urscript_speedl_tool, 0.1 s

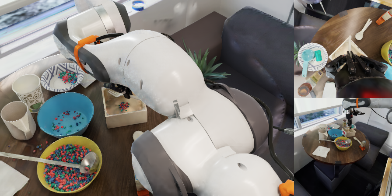R -72 692 641, 25 95 -17, -56 0 -83, 9. Camera 787, -1 74 67, 100 2 0

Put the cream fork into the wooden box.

speedl(in_tool([-0.040, 0.002, 0.083, 0.00, 0.00, 0.00]), a=5)
rq_move(255)
